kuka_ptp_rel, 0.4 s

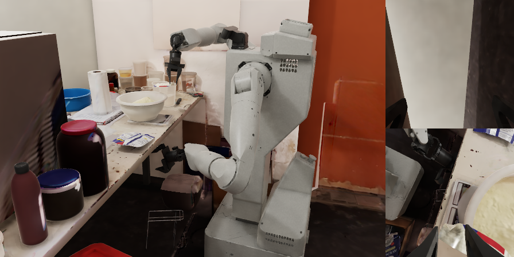R joints -115 -35 97 115 -56 -44 57, 412 83 212, -9 40 -91, 89 44 11, 29. L joints -18 55 -28 -126 -45 44 5, 449 247 -159, 93 -1 -36, -36 -1 -93, 90. Camera -325 1613 581, 36 -87 -34, -92 -38 0

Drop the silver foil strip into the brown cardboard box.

R: PTP_REL {A1 -1.11, A2 -4.27, A3 -0.03, A4 6.34, A5 -0.34, A6 -0.70, A7 0.92}
R: GRIP(26.0)
L: GRIP(89.3)
